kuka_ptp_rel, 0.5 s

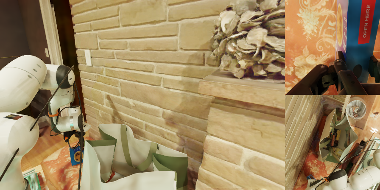R joints 51 61 1 -100 -12 162 79, 368 486 199, 3 0 -100, 26 97 1, 32. Camera 90 -470 923, 65 68 -32, 72 -69 0

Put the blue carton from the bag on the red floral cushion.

PTP_REL {A1 -0.37, A2 -0.01, A3 0.33, A4 -0.11, A5 -0.97, A6 0.02, A7 0.71}
GRIP(32.0)
